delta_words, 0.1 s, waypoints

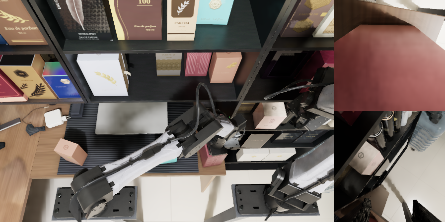R 445 710 359, 37 88 30, 56 5 -83, 43. L 197 1021 346, -3 100 -2, 17 -1 -99, 28. Camera 1132, 0 89 47, 100 0 0

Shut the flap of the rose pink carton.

R down 1 near 1 tipaway 0 close 1 L right 10 up 40 tipright 1 close 1
